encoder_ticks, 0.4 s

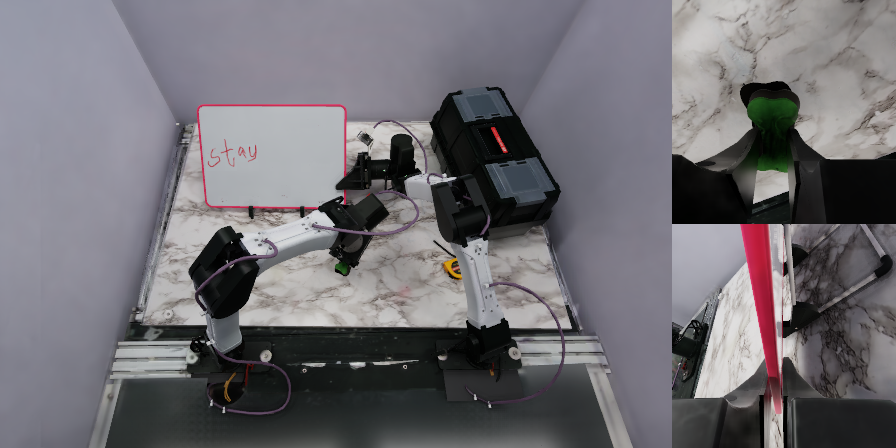R joints 18 142 95 37 -71 34, 462 23 85, 0 100 -6, 71 -4 -70, 5. L joints -54 104 79 -47 -7 -20, 230 8 81, 28 -18 -94, -56 -83 -1, 22. Camera -163 42 954, 49 0 -87, -1 -100 0
2258,3665,3125,2463,1235,2431,5,1430,3231,2947,1517,1968,1824,22

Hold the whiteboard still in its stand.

2258,3665,3125,2463,1235,2431,0,1424,3230,2944,1489,1964,1810,0
